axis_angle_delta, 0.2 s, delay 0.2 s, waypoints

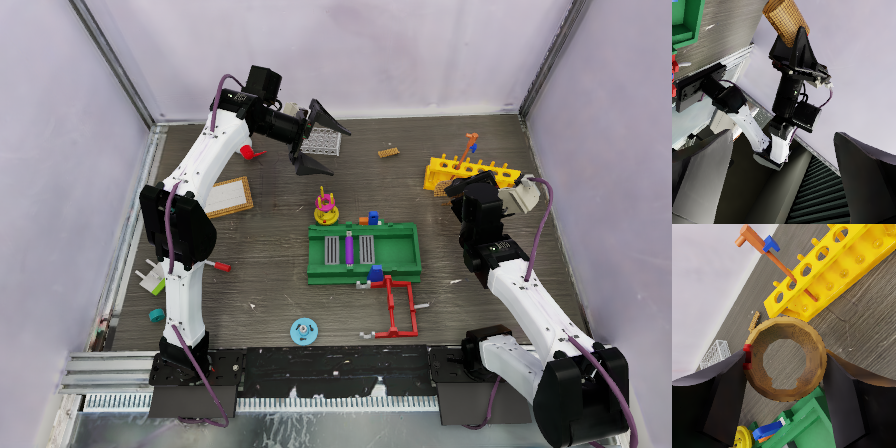R 336 -297 193, 88 -32 -36, -48 -57 -67, 60. L 382 -11 289, -3 -89 -46, 49 -42 76, 87. Camera -171 -29 950, 50 2 -87, -1 -100 -3

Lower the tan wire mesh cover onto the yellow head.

right position: 0.0 5.6 2.3; rotation: 0.79 -0.61 -0.06 15.4; gripper: 4.6
left position: 0.1 0.1 -0.1; rotation: 0.85 -0.38 -0.36 0.8; gripper: 8.8
